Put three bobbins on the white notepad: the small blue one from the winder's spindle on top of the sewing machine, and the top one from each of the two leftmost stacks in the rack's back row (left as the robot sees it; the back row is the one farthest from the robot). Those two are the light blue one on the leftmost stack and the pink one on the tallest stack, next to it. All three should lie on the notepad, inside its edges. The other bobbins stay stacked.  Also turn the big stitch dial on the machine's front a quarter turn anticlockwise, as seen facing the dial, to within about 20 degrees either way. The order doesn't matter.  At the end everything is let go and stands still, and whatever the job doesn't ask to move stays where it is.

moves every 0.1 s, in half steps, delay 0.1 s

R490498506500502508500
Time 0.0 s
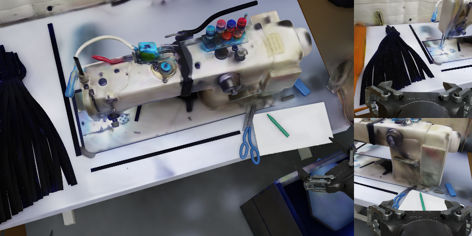C573 R574741307456557569584500554103e616694165 L418744263500559581600499501104e472708129

R481494510501506515500
R469490518501510525494
R460488524499512533494e494520511
R459488528499514534493e501516515
R458490524499512533495
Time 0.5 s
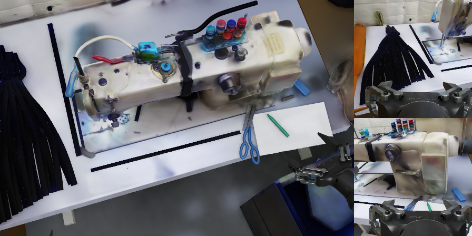C573 R567739311451548573586517547098e613699166 L418744263500559581600499501104e472708129

R458488526501512535494
R459486528501514535500e487522512
R459486528501514535495e501514515
R454490523499510534500
R458490526501512535494
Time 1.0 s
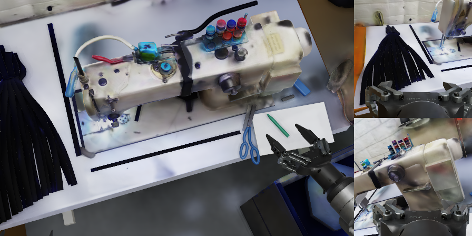C573 R556735318447532579582544537091e609705169 L418744263500559581600499501104e472708129

R459488528501514535500e483524513
R458488526499514534494e496518518
R454490523499512533500
R456488525501512535494
R462488524501512533500e489522520
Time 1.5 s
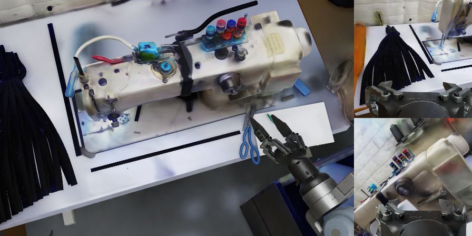C573 R545731324450515585568568528083e603712172 L418744263500559581600499501104e472708129

R476494517500508520500e526506522
R476500509499504514500
R477494511500506518500
R479494512500506518500e516508522
R485494511501504513500e537502528
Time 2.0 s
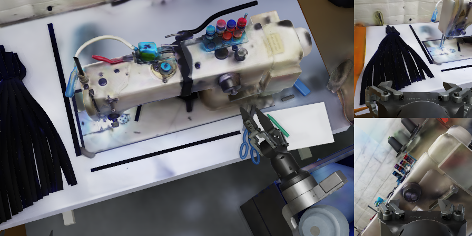C573 R539729328454505589554581523080e600716175 L418744263500559581600499501104e472708129

R484500507500502508500
R489498506500502508500
R490498506500504508500e520502519
R490496508500504508500e529500525
R485498505498500508500
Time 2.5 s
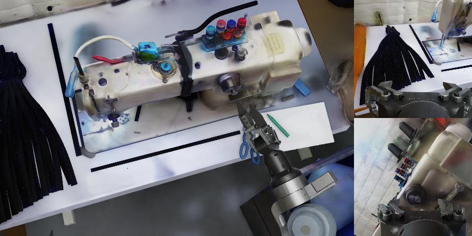C573 R536728330457501590548585522080e605717180 L418744263500559581600499501104e472708129

R493498505499502506500
hold
Re514498509
Re516498510
hold
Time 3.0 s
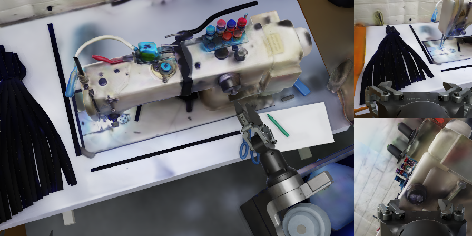C573 R534728331458500591546587521080e607718182 L418744263500559581600499501104e472708129

hold
hold
R492498517
R485496533
R489496524
R489500520e515510534
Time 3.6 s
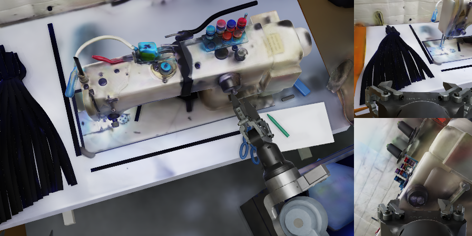C573 R533727335458500591546586521080e606720186 L418744263500559581600499501104e472708129

R487502524e516510538
R489498524
R492500519
R493502515
R494500509
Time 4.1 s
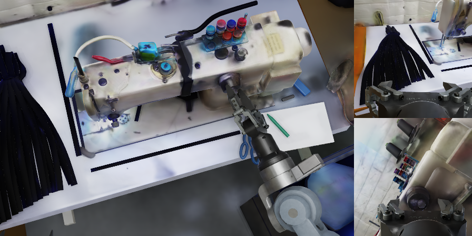C573 R530727340458500591546586521080e607723193 L418744263500559581600499501104e472708129

R496500507e511500515
R496502507e513500515
R499500504500500500461
R500500500500500500461
R502500500500500500472
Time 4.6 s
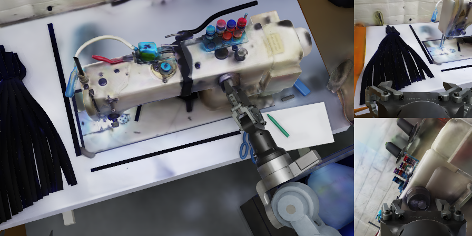C573 R529727341458500591545587521061e608724196 L418744263500559581600499501104e472708129

R502500500500500500489
R500500500500500500489
R500500500500500500489
R500500500506500483490
R500500500509500467490
R500500500510500465490
R500500500510500465490
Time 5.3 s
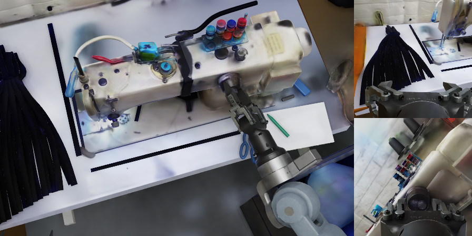C573 R529728341458503591558577525052e611723198 L418744263500559581600499501104e472708129

R500502500510500463490
R500502500510500463490
R500502500510500465490
R500502500510500465490
R500502500510500463490e506498510
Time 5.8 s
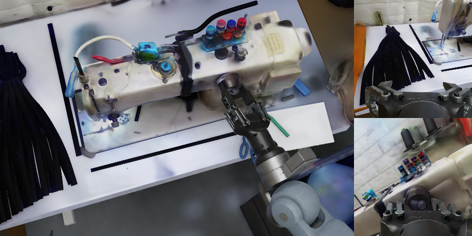C573 R529728341459508591580551531052e616721202 L418744263500559581600499501104e472708129

R500502500510500463490e506500510
R500502500510500465490
R500502500510500463490
R500502500510500463490
R500502500508502463490
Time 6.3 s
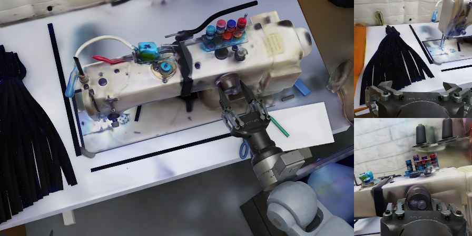C573 R529729341463512592592518535052e619720206 L418744263500559581600499501104e472708129

R500502500508502463490
R500502500510500465490
R500502500510500465490
R502502500510500463490
R502502500510500463490
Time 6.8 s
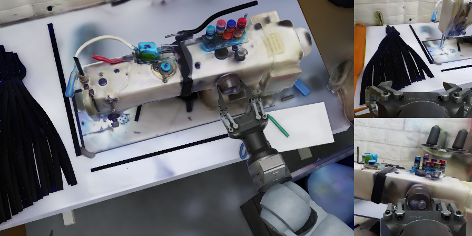C573 R529729341468515593592483535052e622720212 L418744263500559581600499501104e472708129

R502502502510500463490e502502517
R502502502510500463490e500502518
R502502500510500465490
R502502502507500479490
R502502502501502494490
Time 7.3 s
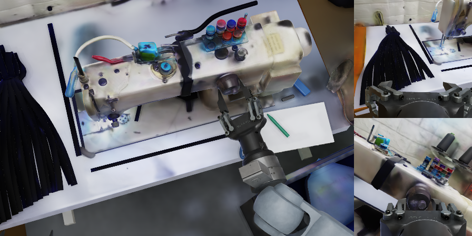C573 R529730341472516595582452532052e623719217 L418744263500559581600499501104e472708129

R502502502
R502500502
R502500502
R502500502
R502500502500500500521
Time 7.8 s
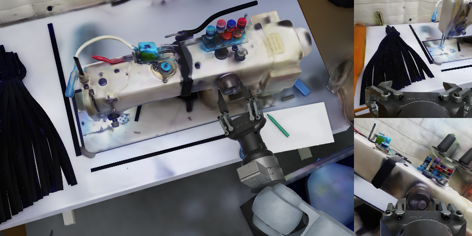C573 R529730341473516595581450531052e623719217 L418744263500559581600499501104e472708129

R502500502500500500521
R500500500500500500517
R498500500500500500505
R498500500
R500502498
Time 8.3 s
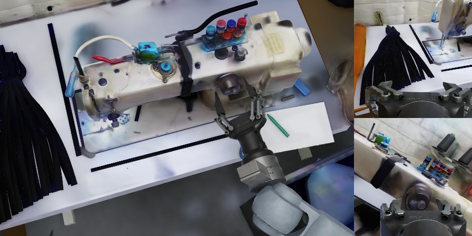C573 R529730342473516595581450531072e624719217 L418744263500559581600499501104e472708129

hold
R503502484
R508500471
R511490459497492497495
R512480454493486492495
R510462472490480488492
R505454489487474485494
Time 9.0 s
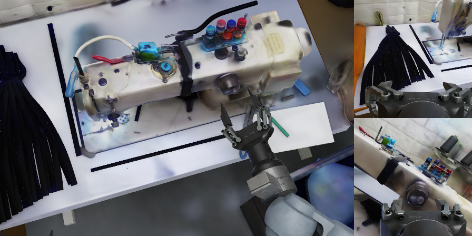C573 R531728334468522592577449539067e632710216 L418744263500559581600499501104e472708129

R504440501487470483492
R502442500487470483494
R503438503489472483492
R505444503487472483494
R505444503488470481492e546376563
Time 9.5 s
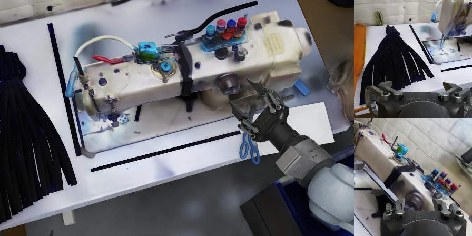C573 R532716333449540576555447564056e647689228 L418744263500559581600499501104e472708129

R507446506488472481494e536374559
R507448508488472481492
R508450508488472481494
R507460522486474481495
R503464535484478480500
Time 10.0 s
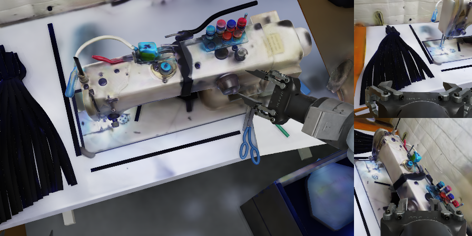C573 R532704332439559553526451583046e652661243 L418744263500559581600499501104e472708129

R501476553484480478500
R497488563483482476500e431308593
R499498569479484475495
R493498568478482477495
R495496571479484475495
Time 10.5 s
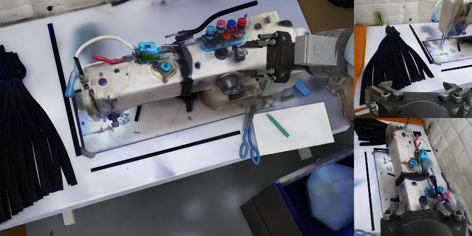C573 R530700343444578528499466594042e638619265 L418744263500559581600499501104e472708129

R491496570479484475500
R489494567482484478500
R493496562483486482500
R494496548488492487500
R495498540490494490500
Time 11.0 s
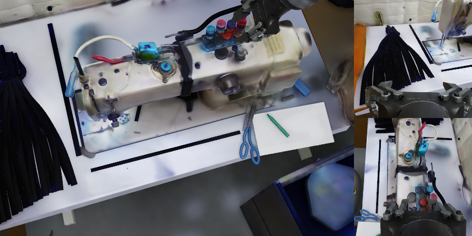C573 R528699357459591505480485597038e612604285 L418744263500559581600499501104e472708129

R494498529490492490500
R494498529493494492500
R495498523495494495500
R496500518495496495500
R495500513497496495500
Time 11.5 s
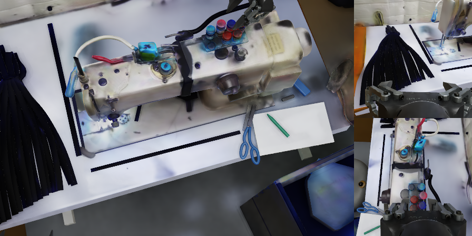C573 R527698363466594496473494596038e599605292 L418744263500559581600499501104e472708129

R494500511497496495500
R495500511495496495500
R495500513495496495500
R495500511
R495500505
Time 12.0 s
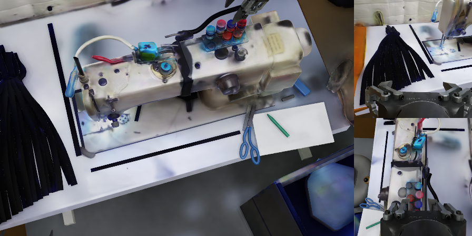C573 R527698366470595492470499595038e592606296 L418744263500559581600499501104e472708129

hold
R497502497
R497502497
hold
hold
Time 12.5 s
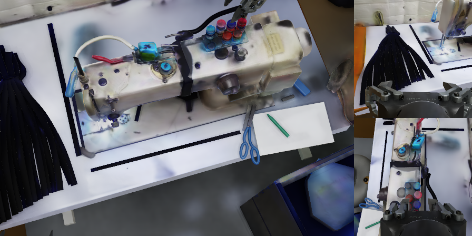C573 R526698367470595491470499595038e591607297 L418744263500559581600499501104e472708129

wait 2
R494516499
R490532500
R489538495
R489534495
R493524496
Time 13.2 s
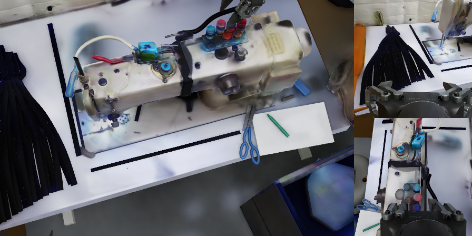C573 R524703366470595491470499595038e590608298 L418744263500559581600499501104e472708129

R495518497
R498508500
R500504498
R500502500500500500472
R500500500500500500472
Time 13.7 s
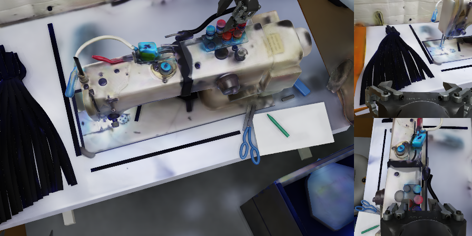C573 R523707366470595491470499595034e590609299 L418744263500559581600499501104e472708129

R502500500500500500481
R502500500500500500492
R502500500500500500492
R500500500500500500492
R500490500
R502482500
R499464504
